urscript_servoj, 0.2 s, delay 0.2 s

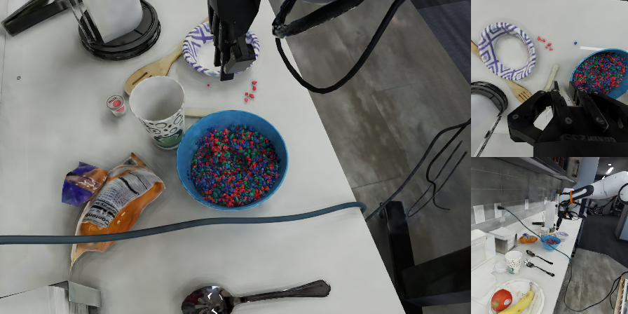R joints -16 27 -1 -88 5 122 -41, 691 -192 138, 12 2 -99, -37 93 -2, 27. Camera 655 169 539, 2 -46 -89, -100 -6 1
servoj([-0.2720, 0.4780, -0.0226, -1.5417, 0.0885, 2.1314, -0.7207])
rq_move(178)

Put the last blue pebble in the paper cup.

servoj([-0.3223, 0.3749, 0.0287, -1.8515, 0.0104, 2.2330, -1.2286])
rq_move(179)
